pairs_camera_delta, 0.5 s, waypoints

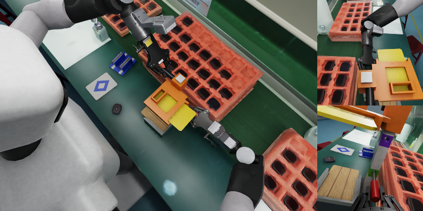R 126 18 736, -68 -61 40, 67 -75 0, 18. L 27 -115 625, 51 71 50, -69 68 -26, 18. Camera 851, 0 -34 -94

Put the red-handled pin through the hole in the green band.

R: position x=-8 y=-8 z=+1 rotation rx=+0.1 ry=+0.0 rz=-0.2 grip=-18 | L: position x=+0 y=+0 z=+0 grip=-18
